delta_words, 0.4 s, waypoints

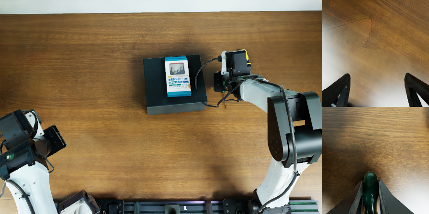R 220 887 431, -6 86 50, 100 2 8, 20. L -334 761 167, -21 92 34, 85 0 53, 69. Camera 903, 0 94 34, 100 0 0

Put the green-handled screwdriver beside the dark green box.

R left 1 up 8 tipaway 1 open 21 L tipaway 0
